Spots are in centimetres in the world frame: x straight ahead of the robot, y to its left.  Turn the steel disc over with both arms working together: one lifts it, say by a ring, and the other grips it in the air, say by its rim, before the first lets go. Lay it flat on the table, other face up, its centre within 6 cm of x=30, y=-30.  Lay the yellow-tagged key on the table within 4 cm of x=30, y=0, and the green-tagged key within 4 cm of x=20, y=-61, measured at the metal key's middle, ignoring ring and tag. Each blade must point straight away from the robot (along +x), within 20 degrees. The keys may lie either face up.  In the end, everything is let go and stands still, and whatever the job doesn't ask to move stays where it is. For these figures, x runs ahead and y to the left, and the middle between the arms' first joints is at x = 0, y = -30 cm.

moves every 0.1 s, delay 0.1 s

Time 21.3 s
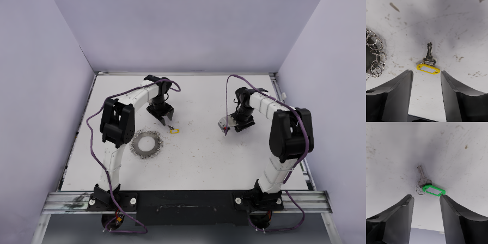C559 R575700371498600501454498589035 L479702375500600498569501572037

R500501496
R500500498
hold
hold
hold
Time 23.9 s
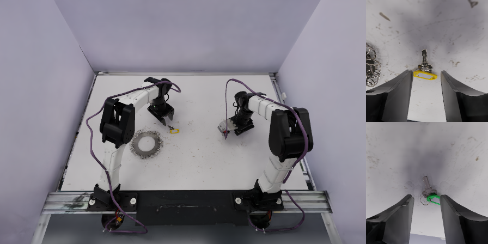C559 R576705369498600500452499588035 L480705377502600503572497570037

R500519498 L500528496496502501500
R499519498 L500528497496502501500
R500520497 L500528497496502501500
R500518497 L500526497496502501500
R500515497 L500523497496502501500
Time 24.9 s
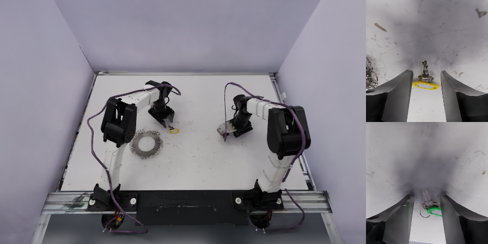C559 R576710369499600500452500588035 L479712376501600500572500569037

R500504499 L502506499
R500504499 L502504500
R500504499 L502504500
R499504499 L501504500
R499504499 L501504500
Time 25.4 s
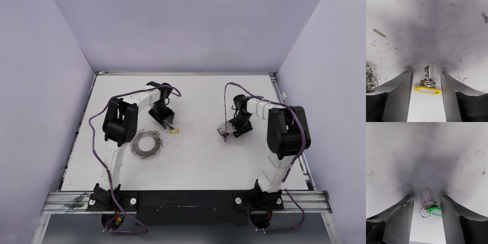C559 R576710369499600500451500587035 L479712376501600499573500568036

R499504499 L501504500
R500504499500500501465 L501504500499500500464
R500504499500500501465 L501504500499500500464
R500504496498500500478 L500504498499499500478
R500503493497500500494 L498504497499499501494
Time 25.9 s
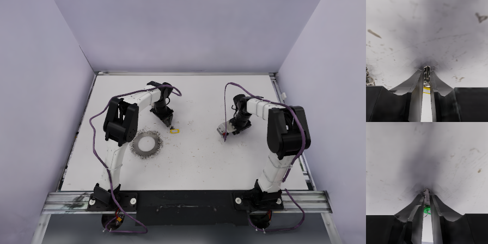C559 R575710370499600502451498587007 L480712377501600500573499568007

R500503493497500500494 L498504497499499501494
R501503493497500500494 L498504497499499501494
R500503493 L498504497
R500503493 L498504497
R500503493497500500494 L498504497
R500503493497500500494 L498504497
R500503493 L498504497
R500503493 L498504497
R500503493497500500494 L498504497
R500503493 L498504497
R500493491497501500494 L497493496
R499482488497502500494 L496482494
R498475486497507500494 L495467493499503501494
R498469485497513500494 L493453492499506501494
R498463489499518500494 L493440495500509500494
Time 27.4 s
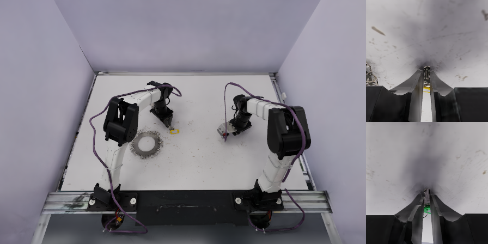C559 R576710367500600497453502588007 L479710375500600497575502567007

R496457495503520501494 L491434494503510499494
R495453499505522501494 L487431489505511498494
R495453498505522501494 L484431485506511497494
R494455495505523501494 L476435480505511498494
R493458492504523501494 L469443474503511499494
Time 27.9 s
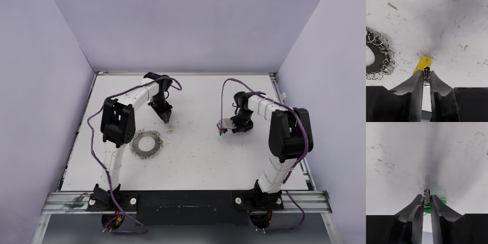C559 R576702364500600496474504596007 L478694373501600500583499556007

R493459490504523501494 L464455468499511501494
R492461489504523501494 L458470464498511501494
R491463487505523501494 L456479464499511501494
R491464485505523501494 L457485463500511500494
R490468483505523501494 L460484468504511498494
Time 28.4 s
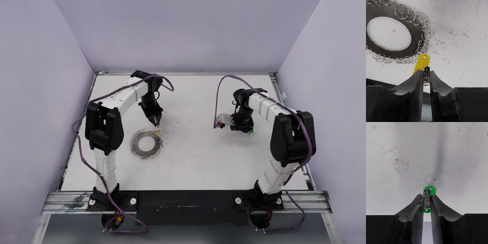C559 R575695359500600496497504600007 L465688360498600493590505544007

R491472480504523501494 L462485473507511497494
R490476478504523501494 L462487474507512497494
R491482475503523501494 L463490475507512497494
R491485474503523501494 L463494475507512498494
R491486476503523501494 L463497474506512498494
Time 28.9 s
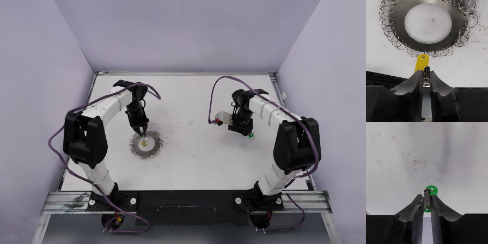C559 R573692352501600497520503598007 L451688348499600493595503532007

R490487476504524501494 L464503476506512498494
R489488477504524501494 L465509479507513498494
R490489478504524501494 L467513482507512498494
R489490479505524502494 L468515500507513499494
R489491479505525502494 L469515518507513499494
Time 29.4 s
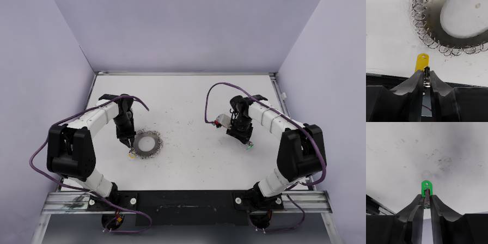C559 R571692342502600496542503591007 L439695337500600492598502519007

R489491482506523502494 L473512527508512499494
R487491484507524502494 L474514533506512499494
R486492483507526502494 L475511538505512499494
R487493486506523502494 L479505538506510499494
R487493483506525502494 L480507539507508500494
